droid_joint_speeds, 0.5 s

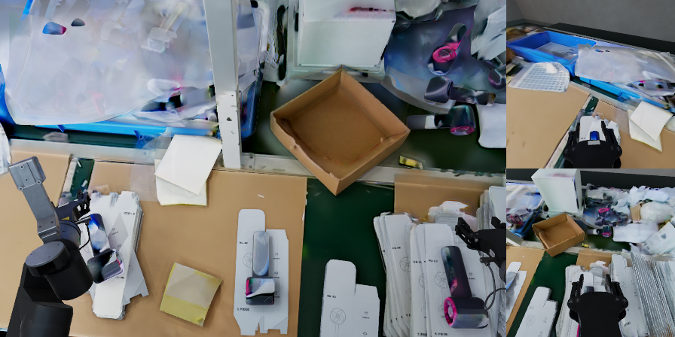R joints -7 76 -6 -128 94 38 -35, 434 -269 159, 69 14 -72, 20 -98 1, 54. L joints 32 38 -30 -122 -78 44 48, 352 519 104, 60 40 -69, 56 -83 0, 52. Camera 97 93 1052, 38 7 -92, 18 -98 0

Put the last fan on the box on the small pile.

[0.00, 0.00, 0.00, 0.00, 0.00, 0.00, 0.00, 0.22, 0.00, 0.00, 0.00, 0.00, 0.00, 0.00, 0.00, 0.26]
